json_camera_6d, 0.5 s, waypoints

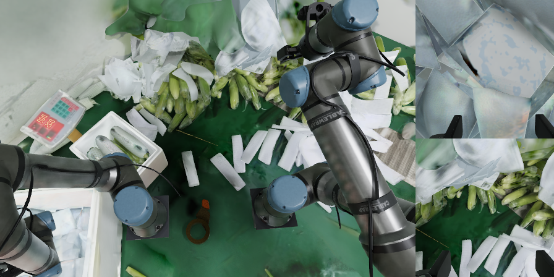R 282 -255 794, -3 -3 100, 100 -9 3, 88. L -733 494 939, -30 68 67, -67 35 -66, 78. Camera 1270, -1 -46 -89
{"right": {"position": [0.282, -0.255, 0.794], "rotation": [-0.087, -0.996, -0.032, 0.996, -0.088, 0.031], "gripper": 0.088}, "left": {"position": [-0.733, 0.494, 0.939], "rotation": [0.679, 0.644, -0.352, -0.669, 0.346, -0.658], "gripper": 0.078}}

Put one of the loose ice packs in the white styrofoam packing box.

{"right": {"position": [0.282, -0.255, 0.794], "rotation": [-0.087, -0.996, -0.032, 0.996, -0.088, 0.031], "gripper": 0.088}, "left": {"position": [-0.740, 0.508, 0.951], "rotation": [0.680, 0.644, -0.352, -0.668, 0.345, -0.659], "gripper": 0.074}}
